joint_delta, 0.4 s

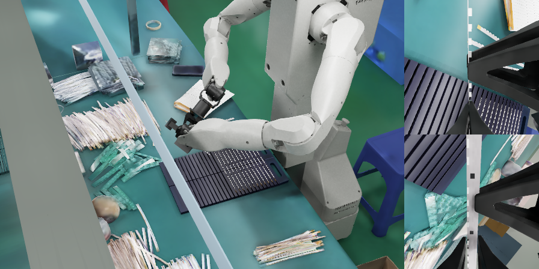R joints -29 -40 68 112 73 -29 44, 538 -4 150, 79 29 -53, 30 58 76, 12. L joints 68 42 -95 -86 64 47 46, 528 41 137, -31 -58 -75, -79 -28 54, 1. Camera 1083 1425 1556, -29 -67 -68, -92 40 0

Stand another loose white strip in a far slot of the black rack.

R494492500513492518520511 L511498488501474500520499
